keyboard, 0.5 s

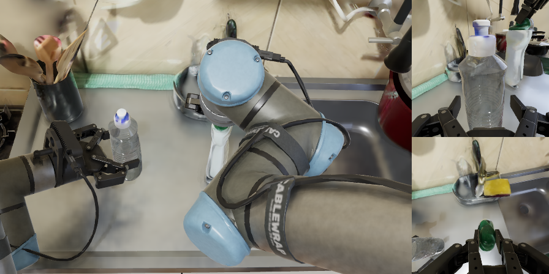R 72 595 478, 9 86 50, 98 0 -18, 32. L -123 729 485, 79 30 53, 55 2 -83, 87. Camera 830, 5 81 58, 100 -6 0

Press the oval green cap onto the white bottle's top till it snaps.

R> a5 f3 s2 q1 x32
